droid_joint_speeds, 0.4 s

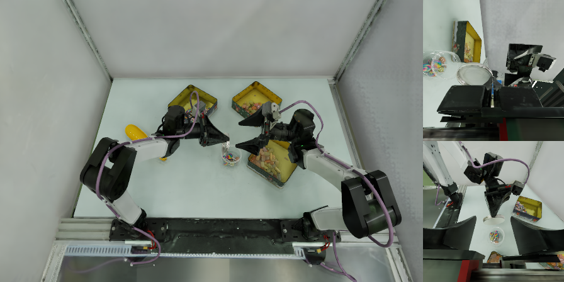R joints 17 77 37 40 -64 0, 271 -58 239, 14 99 -1, 99 -14 0, 87. L joints -27 96 46 32 52 -74, 285 -6 193, 19 -97 -18, -1 -19 98, 1. Camera -179 13 951, 51 3 -86, 2 -100 -3

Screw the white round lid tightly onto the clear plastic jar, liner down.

[0.05, 0.04, 0.03, 0.01, 0.04, -0.01, 0.00, -0.04, 0.13, -0.05, 0.50, -0.04, -0.34, 1.00]
